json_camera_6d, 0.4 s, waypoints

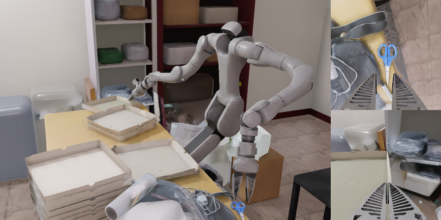R -294 -88 2799, -55 40 73, 73 -20 66, 3. L 321 372 1438, -10 99 1, 99 10 6, 43. Camera 919, 0 -94 -34
{"right": {"position": [-0.294, -0.088, 2.799], "rotation": [-0.414, -0.892, 0.181, 0.726, -0.203, 0.657], "gripper": 0.003}, "left": {"position": [0.321, 0.372, 1.438], "rotation": [-0.054, -0.017, 0.998, 0.993, 0.102, 0.056], "gripper": 0.043}}

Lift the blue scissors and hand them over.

{"right": {"position": [-0.292, -0.081, 2.798], "rotation": [-0.423, -0.886, 0.189, 0.727, -0.208, 0.655], "gripper": 0.030}, "left": {"position": [0.324, 0.375, 1.446], "rotation": [-0.064, -0.035, 0.997, 0.992, 0.105, 0.067], "gripper": 0.044}}
